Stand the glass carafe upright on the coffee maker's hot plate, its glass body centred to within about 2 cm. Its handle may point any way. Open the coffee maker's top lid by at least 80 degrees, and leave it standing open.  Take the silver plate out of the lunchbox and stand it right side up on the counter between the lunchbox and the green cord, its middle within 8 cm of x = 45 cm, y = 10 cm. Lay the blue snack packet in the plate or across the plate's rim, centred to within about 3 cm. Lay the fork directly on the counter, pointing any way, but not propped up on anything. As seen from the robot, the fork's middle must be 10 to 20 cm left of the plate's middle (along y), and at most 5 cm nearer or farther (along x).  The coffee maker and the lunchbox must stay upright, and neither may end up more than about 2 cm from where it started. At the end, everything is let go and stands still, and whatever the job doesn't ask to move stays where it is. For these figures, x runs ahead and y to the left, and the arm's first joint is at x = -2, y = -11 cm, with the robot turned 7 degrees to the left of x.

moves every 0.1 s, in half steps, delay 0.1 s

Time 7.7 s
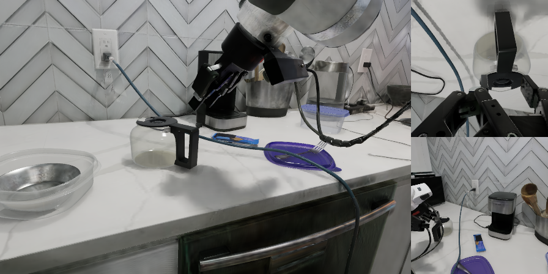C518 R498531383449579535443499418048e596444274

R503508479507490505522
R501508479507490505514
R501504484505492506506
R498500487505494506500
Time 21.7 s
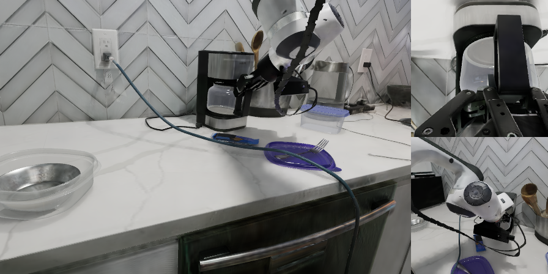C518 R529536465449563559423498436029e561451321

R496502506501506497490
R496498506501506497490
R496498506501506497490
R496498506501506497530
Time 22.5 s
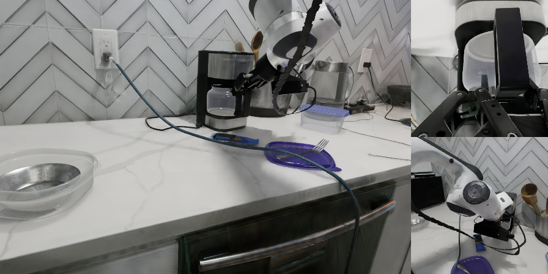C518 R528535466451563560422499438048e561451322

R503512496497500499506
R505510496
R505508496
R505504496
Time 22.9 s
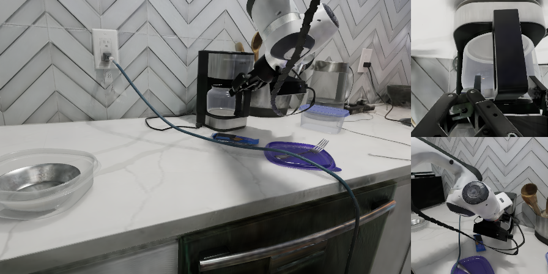C518 R528536466452563560421499438058e560451322

R505502496
R505500496
R505500496
R503500496
R503500496
R500500496
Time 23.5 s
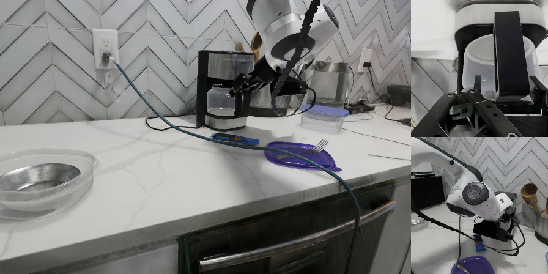C518 R528537466452564560421499438058e560452322

R500500496
R500500496
R500500496
R500500496
R498498496
R498498496
R498498496
R498498496
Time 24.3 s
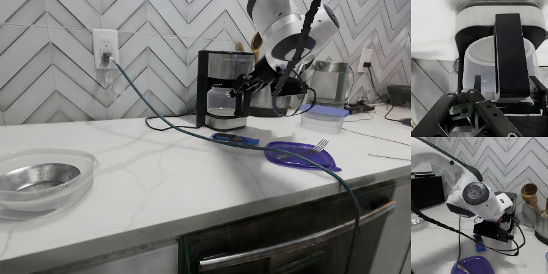C518 R529537466452564560421499438058e560452322

hold
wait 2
R506486490
R512474483
R521452470
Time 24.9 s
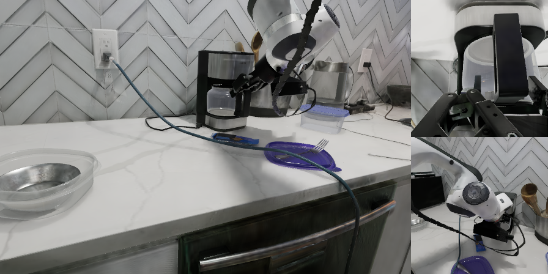C518 R529536465452564560422499438058e561451321

R528434457
R528422451500502500500
R525418450499502498500
R517432456
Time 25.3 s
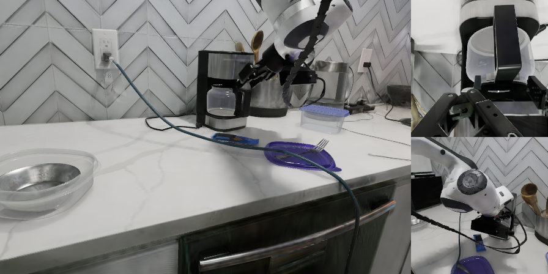C518 R533527461452564560421499438058e563447315

R509450464499502498500
R504474476500502500460
R500492487500502500460
R497502495499500498460
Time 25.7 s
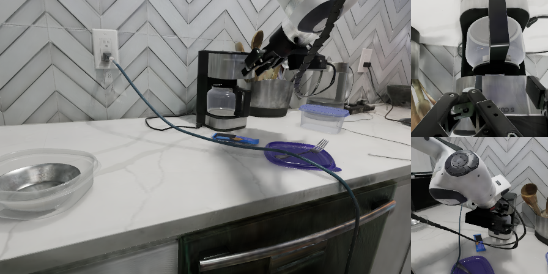C518 R535519456453564561421499439051e566444308

R496504502501500497460
R497502504501500497462
R495500504502500499471
R495500504502500499480
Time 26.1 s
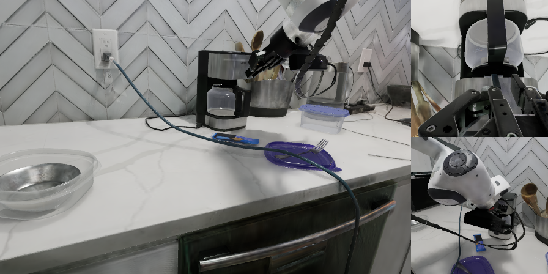C518 R535519455453565560421499439015e566444307

R498500505502502499489
R500500504
R503500505
R503500505
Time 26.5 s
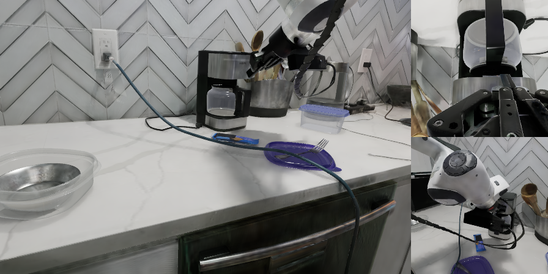C518 R534519455453565560421499439000e566444307

R503500505
R500502504
hold
hold
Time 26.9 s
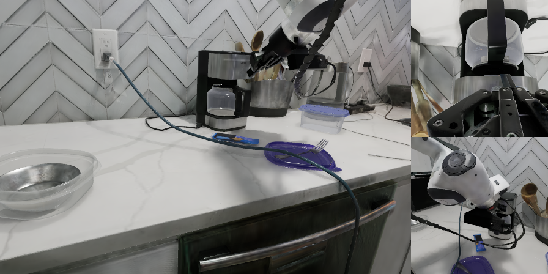C518 R535519456454564561421500439000e566444307

hold
hold
hold
hold
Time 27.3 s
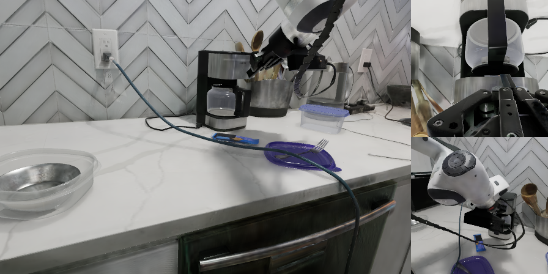C518 R535519456454564561420500439000e566444307

hold
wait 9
R491490513
R482482527
R478472533
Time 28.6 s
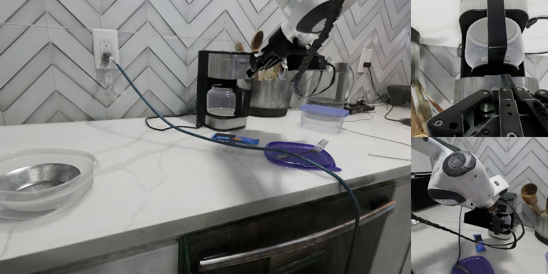C518 R534519456454564561420500440000e566444307

R478468533
R485466525
R492464515
R499462507
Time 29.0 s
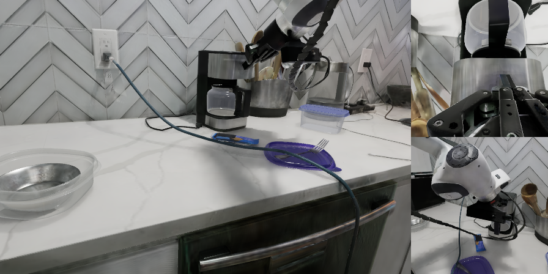C518 R531513460454563562420501440000e565445309

R501462502
R501458497
R500452496
R492438502
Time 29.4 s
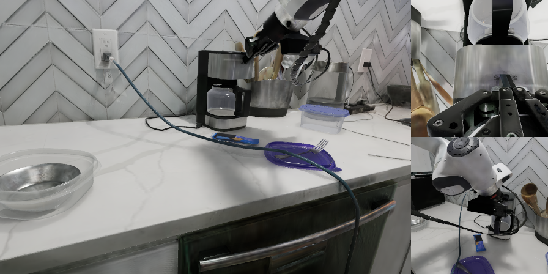C518 R532509462455563563420502441000e565445309

R486432507
R475428521
R466428532497498504500
R462432545500500504500
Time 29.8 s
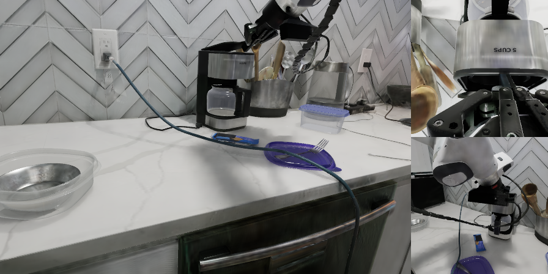C518 R529499464454563563420501440000e565444308

R460440555500500504500
R457448563503498505500
R455450568505498506500
R456458570505498506500
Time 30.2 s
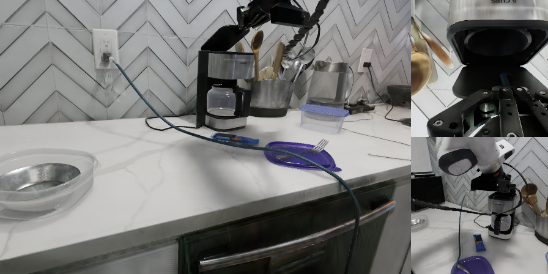C518 R523488470452559566419501441000e563446312

R455462568506498508500
R453468569508498512500
R454474566510498511500
R468484553508498507500
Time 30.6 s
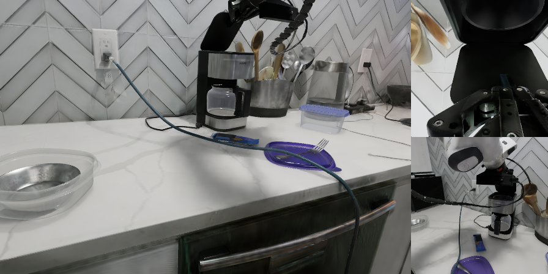C518 R517483478450554568420500440000e561450319

R473488551510498506500
R479488548510500506500
R481488544510500506500
R486490540509498505500
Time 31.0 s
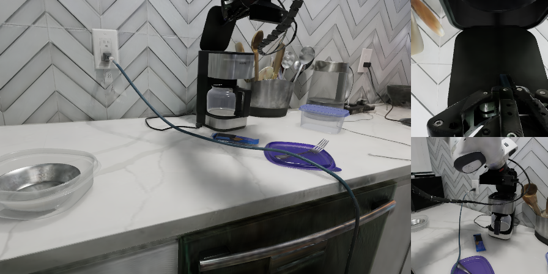C518 R512481484448549570420499441000e558453324

R491492531508498503500
R494494529505498502500
R495494527505498502500
R495492527506498504500
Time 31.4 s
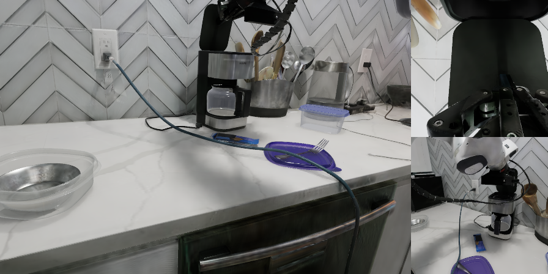C518 R510480487447546571420499441000e557455327

R493492528508498503500
R495494527508500503500
R499494521
R502496517
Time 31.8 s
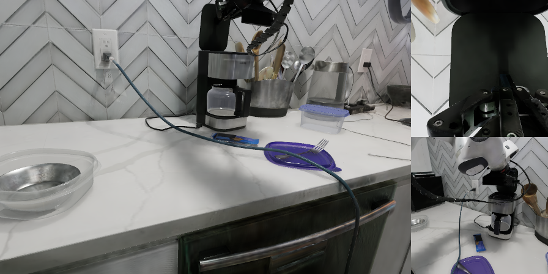C518 R508480490446544572420499441000e556457329

R504496513
R505496511
R505496511
R506496508
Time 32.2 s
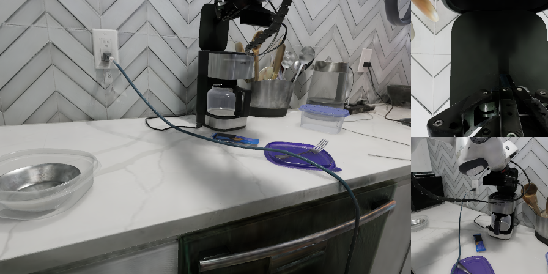C518 R508480490446543573419500441000e556457330

R506498508
R503498505
hold
hold
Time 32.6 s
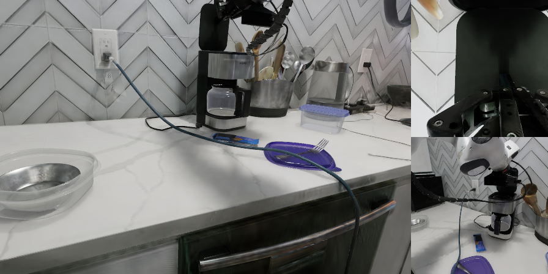C518 R509479492446542573419500441000e557458330

hold
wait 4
R508504489495504498500
R515508480493510495500
R530516461485522492500
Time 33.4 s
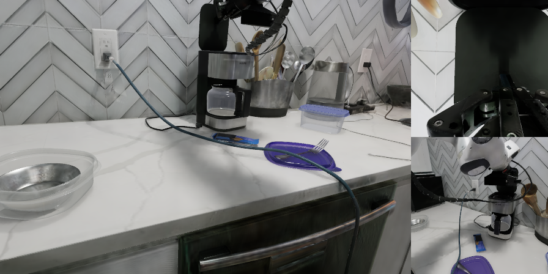C518 R508479492446542573419500441000e556458330

R545522441480534490500
R556528418474542488500
R563530401472546489500
R572532392470548492500
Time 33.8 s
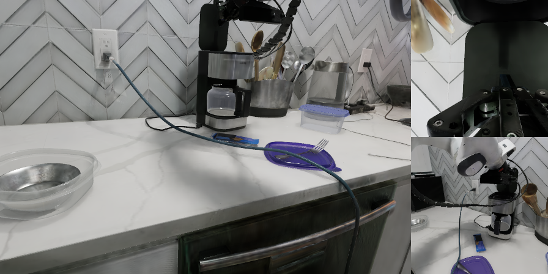C518 R512482488460551576412502453000e555455326

R579536387469550495500
R580540386468550498514
R580548386467550500500
R578556385463548502500
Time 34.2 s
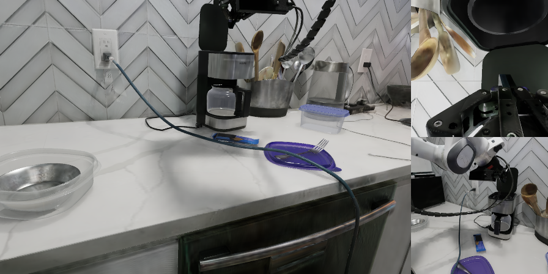C518 R521484478482562576403504475006e556449315

R576560386464548504495
R559548410473536504491
R556552413474536506495
R557558411472538507500
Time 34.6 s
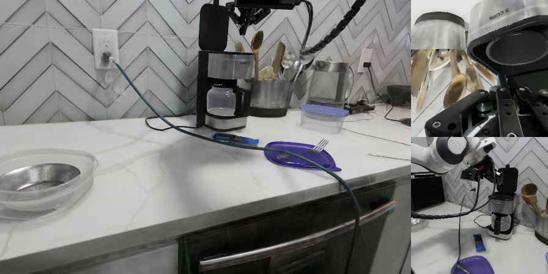C518 R529489467498572569400502495005e560445308

R549552423476532505500
R550556420476534505500
R552560415474536506500
R547554422478532506500
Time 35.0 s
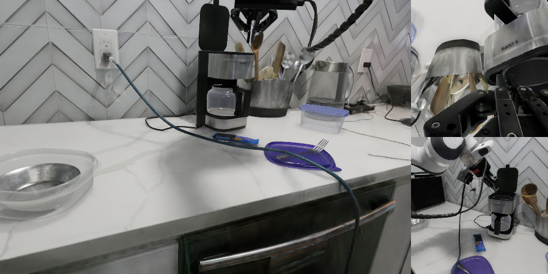C518 R534496459507580560401501511008e562444306

R546560420478532506505
R548566415477536507505
R544562421479532508505
R544564417478534509500
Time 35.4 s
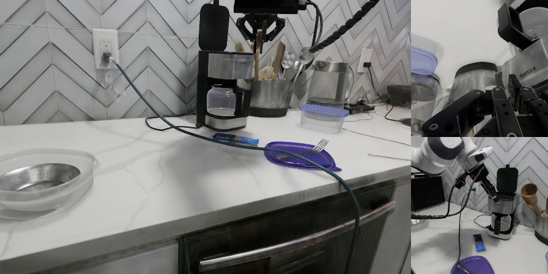C518 R540503451514585550403501526013e564443304

R547568413476536509500
R542562417478532509500
R544566417478534510506
R547570413477536513506
